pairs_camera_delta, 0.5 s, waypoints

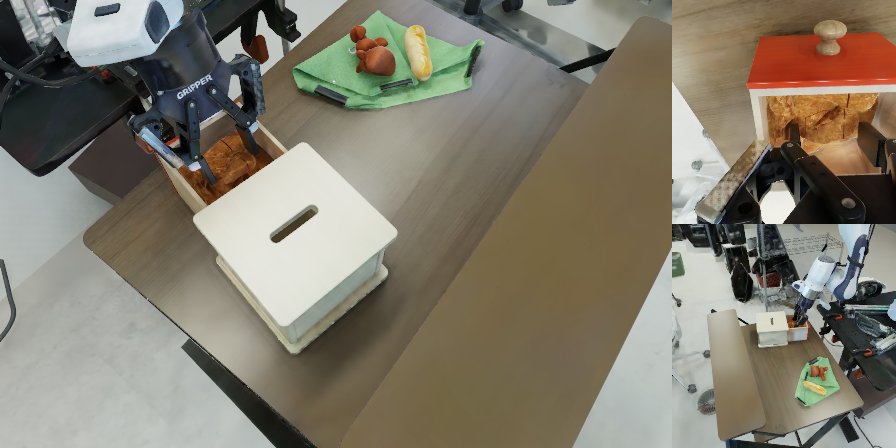R -120 -72 537, 22 65 73, 75 -59 30, 55. Camera 535, 1 -45 -89

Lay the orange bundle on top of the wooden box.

position x=+2 y=+6 z=+1 rotation rx=-1.0 ry=+0.7 rz=-0.3 grip=-40
